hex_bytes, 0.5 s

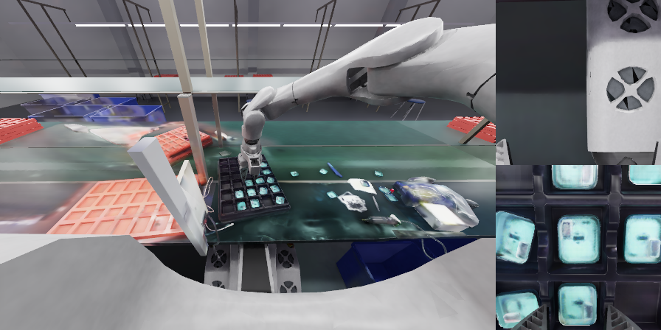R 7 495 504, -3 99 14, -98 0 -18, 46. L -264 806 55, 0 93 37, 100 0 -1, 118. Base. Camera 564, 0 63 78, 100 0 0

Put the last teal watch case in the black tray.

87F5EA63682F7FF96199D800800800800800800035800800800
